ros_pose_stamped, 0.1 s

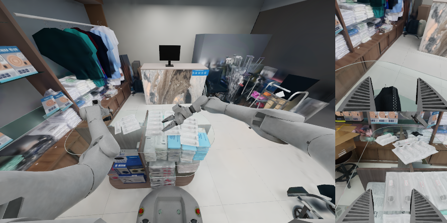R 553 53 92, -4 79 -61, 100 5 0, 80. L 728 590 86, 74 34 -57, 42 -91 0, 90. Base. Camera 56 24 632, 78 0 -62, 0 -100 1
right_pose: {position: {x: 0.5535, y: 0.0530, z: 0.0924}, orientation: {x: -0.619, y: -0.651, z: -0.303, w: 0.319}}
right_gripper: {position: 0.0799}
left_pose: {position: {x: 0.7276, y: 0.5899, z: 0.0856}, orientation: {x: -0.866, y: -0.192, z: -0.450, w: 0.099}}
left_gripper: {position: 0.0901}
base: {forward: 0.0000, left: 0.0000, turn_left: 0.000}

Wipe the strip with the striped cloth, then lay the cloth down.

finished: true
